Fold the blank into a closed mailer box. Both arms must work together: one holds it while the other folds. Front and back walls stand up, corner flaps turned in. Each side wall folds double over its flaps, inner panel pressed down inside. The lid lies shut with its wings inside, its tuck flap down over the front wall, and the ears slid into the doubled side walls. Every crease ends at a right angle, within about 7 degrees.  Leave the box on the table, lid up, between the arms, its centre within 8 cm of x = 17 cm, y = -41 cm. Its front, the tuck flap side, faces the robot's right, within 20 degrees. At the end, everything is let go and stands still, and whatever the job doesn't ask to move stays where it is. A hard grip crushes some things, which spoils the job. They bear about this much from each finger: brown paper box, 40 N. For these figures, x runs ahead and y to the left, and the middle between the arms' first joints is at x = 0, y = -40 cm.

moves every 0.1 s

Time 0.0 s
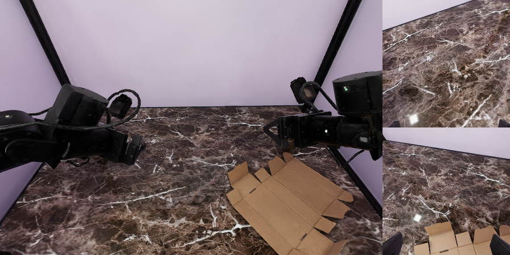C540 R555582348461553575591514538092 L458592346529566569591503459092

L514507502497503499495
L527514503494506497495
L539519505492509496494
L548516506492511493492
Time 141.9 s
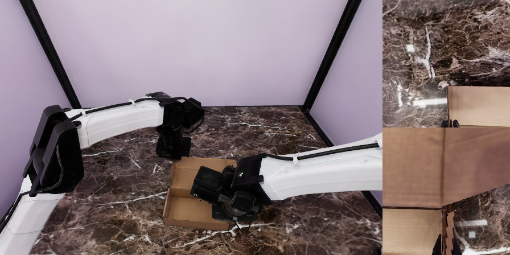C540 R525639321503593537600501490008 L485632361497598519599505489002

L500499499500500500507
hold
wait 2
L500499500500500500505
L500499500500500500505
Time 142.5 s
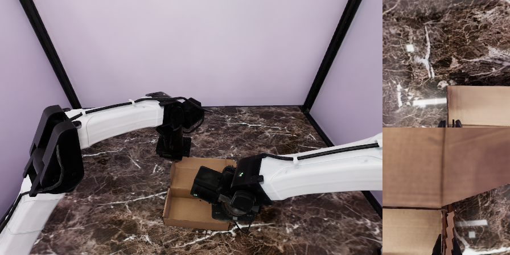C540 R525639321503593537600501490008 L485632361498598519599505489007

hold
hold
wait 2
L500499500500500500508
L500499500500500500508
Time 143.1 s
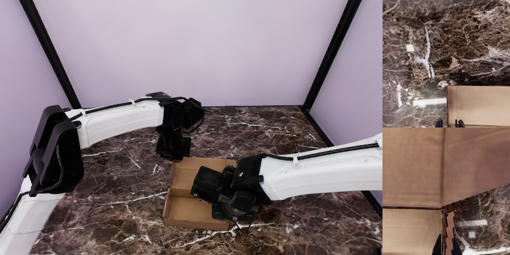C540 R525639321503593537600501490008 L485632361498598519599505489013

L500499500500500500505
hold
hold
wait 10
R500500500500500500515 L501496500500500499507
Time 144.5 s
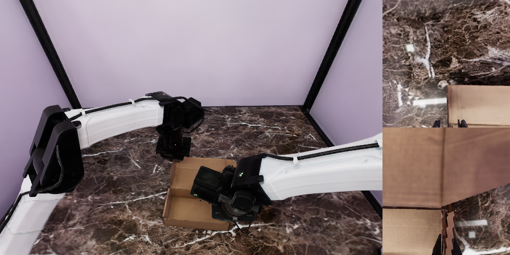C540 R525638321503593537600501490009 L485632361498598519599505489016

R500500500500500500515 L501492500500501498507
R500487500500500500514 L500481498500501497509
R501473499 L499472496500501497505
R502460499501500503500 L498464489502500496507
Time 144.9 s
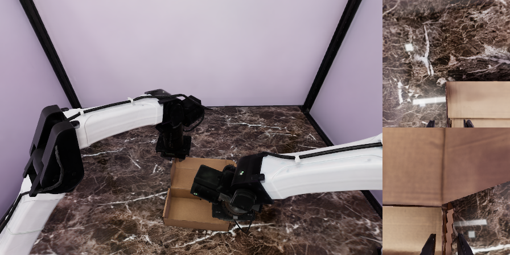C540 R525636321503593537600501490024 L485629361499598518599503488026

R502450500501500506500 L498459483505500495505
R509455509499501511500 L496463470507500495500
R514463518497502514500 L494473459508499495500
R514477519496502512500 L498486463508499496500
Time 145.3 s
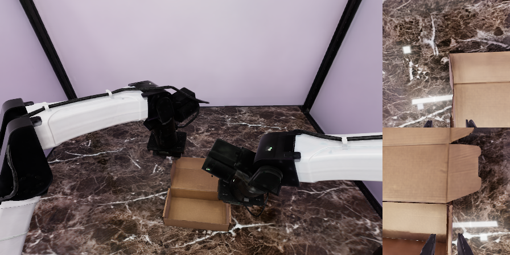C540 R527621325491591540598515487024 L483619352503598521599500486030

R515490523494499511508 L501495466510498496500
R510499524493496511508 L501501469511497496500
R509502529492494512506 L498506464512496497500
R507502537492494512500 L499506462513496497500
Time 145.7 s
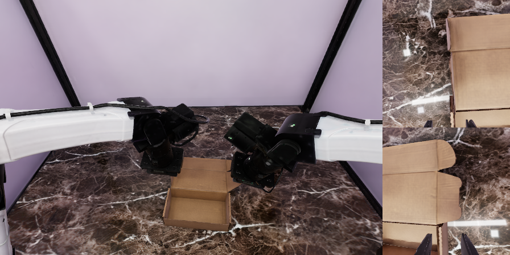C540 R534619335484592535596524483032 L481620338504596526599500485030

R503501538493492512500 L500505464515495496500
R498502536494490511500 L499507468515495496500
R492505538494490509500 L498515473515494498500
R488507536494490507500 L498519480515494499500
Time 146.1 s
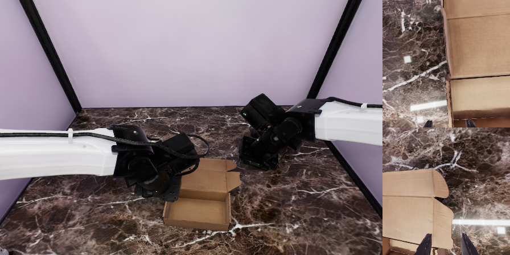C540 R538619347475592530594530483032 L481623325505593535599501484030

R487507529495491505500 L498518488513494499500
R488507519496493504500 L498519497511494499500
R490507511497494503500 L499517503508495498500
R491507507497496503500 L499516505507495498500
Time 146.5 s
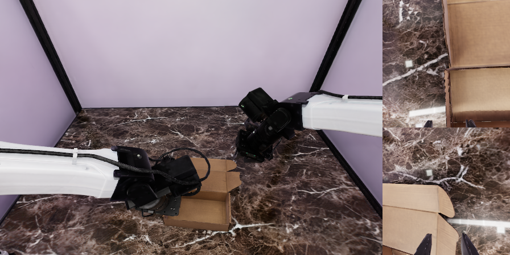C540 R537621353473592527594532487032 L481628322504591541599502486030

R493507507498497502500 L498517503505496499500
R493506506498497502500 L498517502505497499500
R493504506499498502500 L497518502504498500500
R492503505499498502500 L497519501504498501500
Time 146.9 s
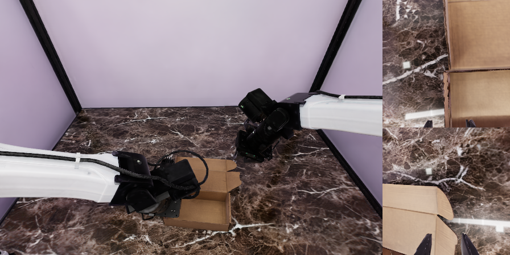C540 R537622354473593525594531487032 L481631322506590543599500487030

R492502505499498502500 L497519502504498501500
R492502505499498503500 L497520502503498502500
R492503505499498502500 L495519501503498503500
R494503503 L495516501503498503500
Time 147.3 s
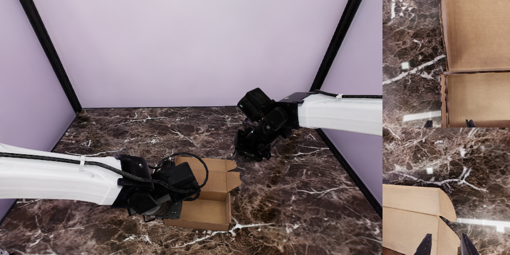C540 R536622355472593525594532488032 L482633323506590543599499487030

R496502502 L494514501503498503500
R498500501 L494512500503498502500
R499498501 L494512500503498503500
R500499501 L493512500503498503500
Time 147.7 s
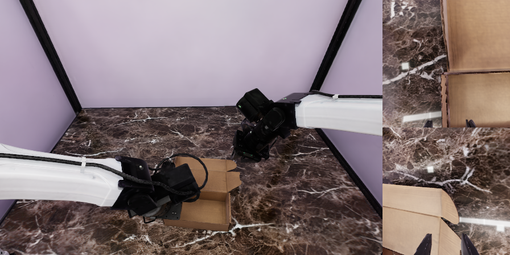C540 R535622355471593524594533488032 L481634323506590544599500487030

L495510500502498503500
L497506501
L499502501
hold
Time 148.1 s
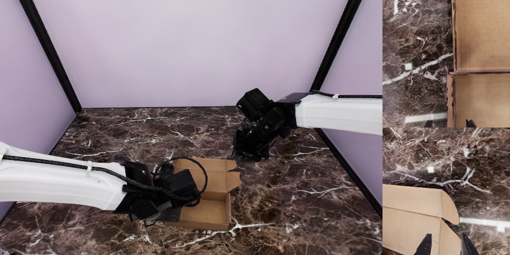C540 R535622355470592524594533488032 L480636323503589545599502489030

hold
hold
hold
R499511505 L501500500500501500495
R498522509 L502501500500501500495
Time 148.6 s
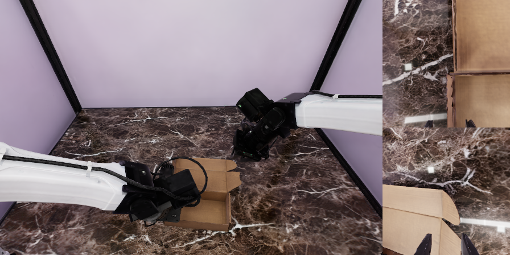C540 R535623356470592525594534489032 L480636323503589546599502489027

R498523509 L502501500500501500493
R498526505 L502501500500501500492
R498525499 L501501500500501500492
R498522497 L501501500500501500492
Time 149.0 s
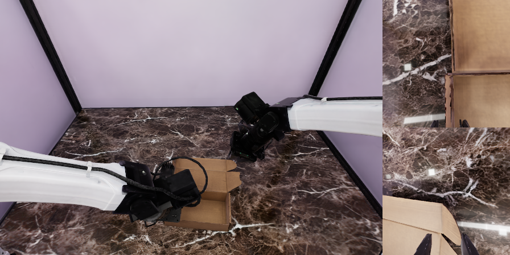C540 R534627359470592526593534489032 L481636323504589546599501489017

R499522495 L500501500499501500492
R498518495 L500501500499501500493
R497514494 L500501500499501500495
R497510494497500497495
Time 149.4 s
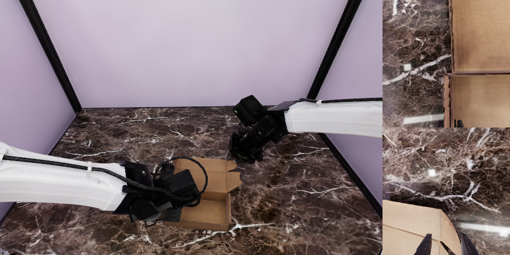C540 R533630360469591526593534489032 L481636323504589546599501489008

R496507493497500495495
R494505493497500492495
R494502494497500490500
R496503493496501488500
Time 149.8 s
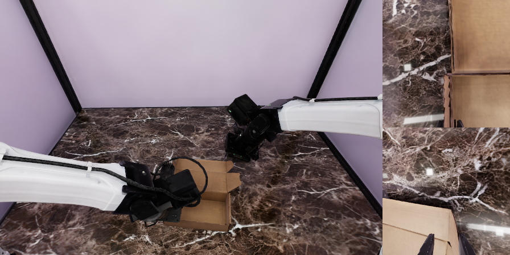C540 R530629360472593526595531491027 L481636323504589546599501489008

R500506492496502487500
R503508491495503485500
R504508491495503485500
R504508491496503485495
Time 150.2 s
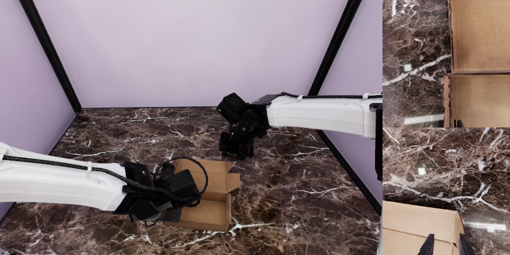C540 R528629361481595524597522490026 L481636323504589546599502488008

R505509491496503485495
R506509490496503484494
R505508491496502484500
R506508491496502485500
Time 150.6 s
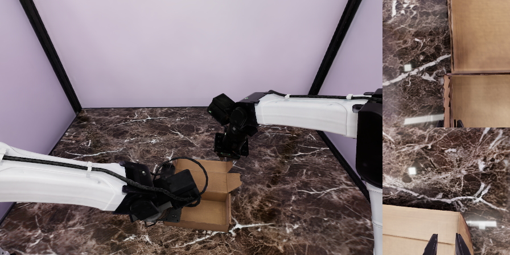C540 R526630361490597523599513490020 L481636323504589546599502488008

R507508491496502486500
R509508491497503486500
R509507491497503487500
R509506491497503489500
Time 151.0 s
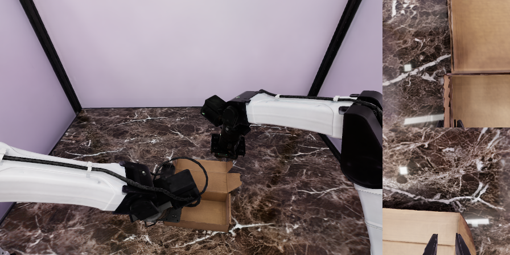C540 R526631361497598522599505490020 L481636323504589546599502488008

R509505491498502491500
R509505491498502493500
R508505492498502494500
R507505492498502494500
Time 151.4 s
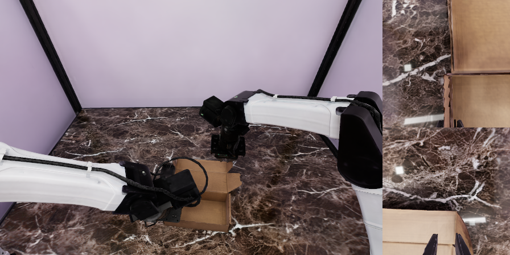C540 R527631360501598521599502489020 L481636323504589546599502488008

R506505493498502495500
R504504495499501496500
R502502498
hold
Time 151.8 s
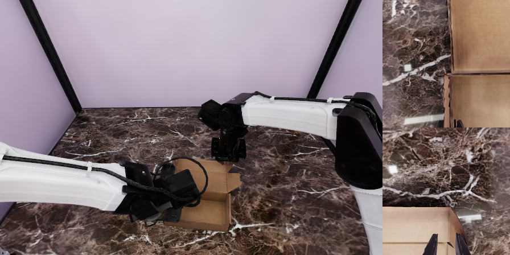C540 R528632358505598519599497488020 L481636323504589546599502488008

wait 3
R500494498500500502500
R500489496500501503500
R501482496501501506507
R502475496501501509507
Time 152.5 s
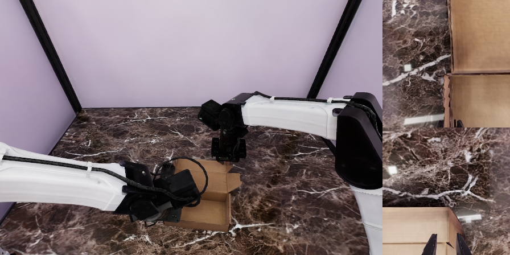C540 R529632358505598519599497487024 L481636323504589546599502488008

R507475495502500512511
R511478496502500516506
R508491498502500515500
R501503503502499513500
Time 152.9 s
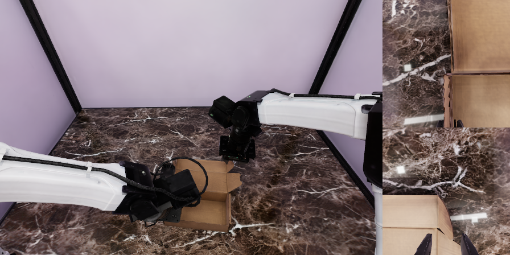C540 R533629356498598520599505485032 L481636323504589546599501488008

R493511505503498510500
R490514503502497508500
R490510502502497507500
R490507502502497506500
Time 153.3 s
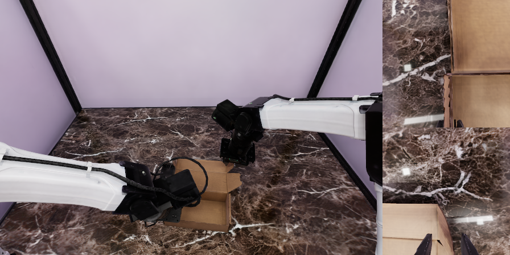C540 R532632357494597521598510484032 L481636323504589546599501488008

R491508501501497505500
R492507500500497504500
R491507499499497503500
R491506498499497501496
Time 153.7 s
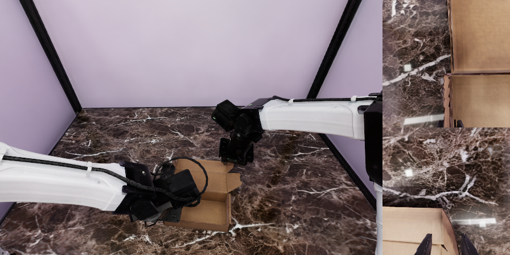C540 R531633358493597523598511484031 L481636323504589546599501488008

R490504497499497500500
R490500499499497499495
R491496500499498497500
R494496501499499496495
